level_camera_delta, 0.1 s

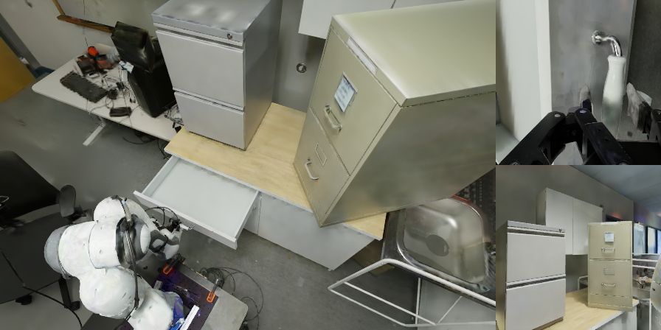R -343 1198 459, 30 70 64, -29 71 -64, 36. Camera 1116, 0 82 57, 100 0 0

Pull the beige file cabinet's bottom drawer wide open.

R499459494499504501500
